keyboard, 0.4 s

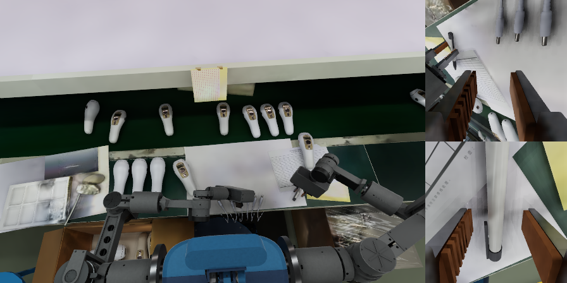R 380 1103 295, -11 98 -14, 81 1 -59, 32. L 136 1016 265, 66 73 18, -74 58 33, 21. Camera 1124, -2 89 46, 100 2 0

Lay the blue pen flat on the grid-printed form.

R> f1 x32 L> x2
